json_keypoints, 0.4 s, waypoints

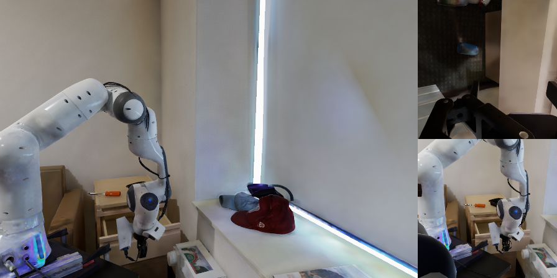R 445 -40 -107, 32 46 -83, 51 66 56, 89. Camera -380 -812 525, 88 45 -12, 46 -89 2
{"arm": {"points": [406.7, -95.0, -7.3, 416.9, -75.5, -137.3, 472.3, -3.8, -76.3]}}

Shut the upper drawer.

{"arm": {"points": [452.3, -43.7, -13.6, 460.6, -32.1, -144.8, 516.8, 43.4, -88.8]}}
